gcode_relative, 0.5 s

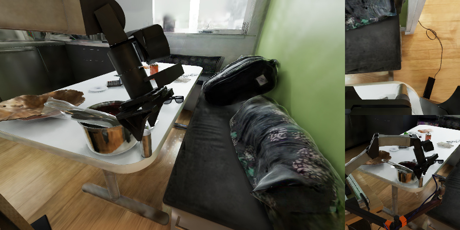R 468 -258 93, 14 -42 -90, -94 -34 1, 65. Camera 279 -505 315, 67 55 -50, 65 -76 4

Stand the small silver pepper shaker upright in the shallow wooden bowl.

G91 G1 X-0.1 Y-1.1 Z-5.7 A-0.1 B-0.1 C-0.2 S66.1
